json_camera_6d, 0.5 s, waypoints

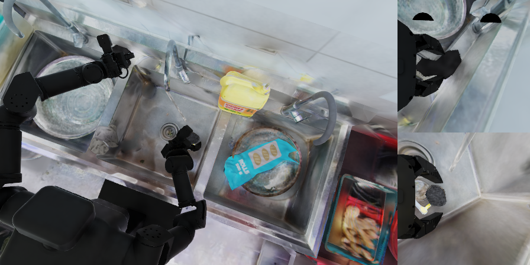R -28 26 1278, 41 -23 88, 72 67 -16, 96. L -394 -389 1130, -13 -38 91, 97 -26 3, 71. Camera 1087, 0 -13 -99
{"right": {"position": [-0.028, 0.026, 1.278], "rotation": [0.556, -0.703, -0.443, 0.722, 0.673, -0.160], "gripper": 0.096}, "left": {"position": [-0.394, -0.389, 1.130], "rotation": [-0.224, -0.887, -0.404, 0.966, -0.257, 0.028], "gripper": 0.071}}

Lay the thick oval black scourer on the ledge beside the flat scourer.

{"right": {"position": [-0.028, 0.026, 1.278], "rotation": [0.556, -0.702, -0.445, 0.723, 0.673, -0.158], "gripper": 0.096}, "left": {"position": [-0.396, -0.391, 1.130], "rotation": [-0.222, -0.887, -0.405, 0.967, -0.255, 0.028], "gripper": 0.085}}
